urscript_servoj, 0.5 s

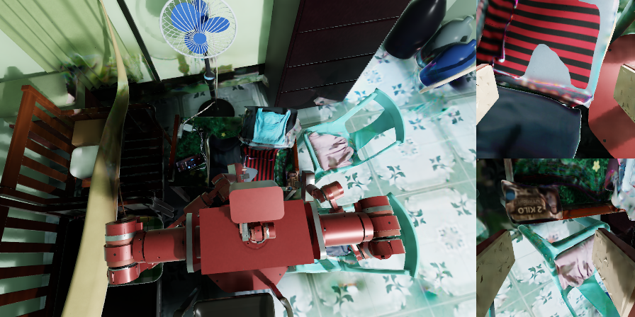R joints 88 -71 -104 -118 6 85 -64, 280 -318 211, 47 -4 -88, 88 -8 47, 50. L joints 72 106 -35 -82 -8 74 31, 331 -17 211, 25 -45 -86, -97 -8 -24, 74. Camera -35 42 1453, 36 -2 -93, -9 -100 -1
servoj([1.5445, -1.2423, -1.8184, -2.0577, 0.1115, 1.4884, -1.1236]) # right
rq_move(82) # right
servoj([1.2586, 1.8556, -0.6107, -1.4225, -0.1355, 1.2850, 0.5379]) # left
rq_move(0) # left

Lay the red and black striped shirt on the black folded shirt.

servoj([1.1948, 1.8814, -0.5539, -1.3813, -0.1910, 1.3424, 0.5822]) # left
